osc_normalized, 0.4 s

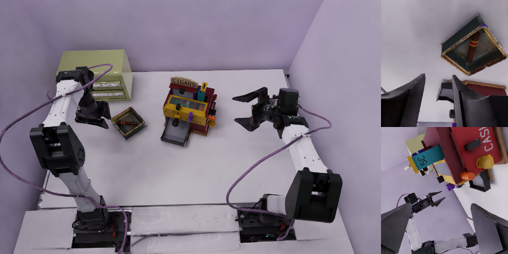R 353 -212 224, 66 58 -48, -48 -17 -86, 87. L 356 307 147, -1 4 -100, 99 -10 -1, 40. Camera -156 -6 958, 51 -3 -86, -4 -100 1

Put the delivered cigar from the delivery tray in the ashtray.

[0.000, 0.000, 0.000, 0.000, 0.000, 0.000, -1.00, -0.005, -0.001, 0.005, 0.000, 0.000, 0.000, 0.08]
